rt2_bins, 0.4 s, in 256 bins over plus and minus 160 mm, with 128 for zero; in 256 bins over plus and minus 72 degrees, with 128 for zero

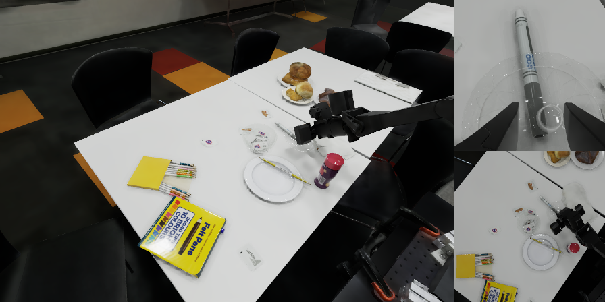R 573 -112 65, 72 -14 -68, -19 -98 0, 26. Camera 248 531 592, 54 -46 -71, -60 -80 7

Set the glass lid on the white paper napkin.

0 128 129 127 128 128 128 255
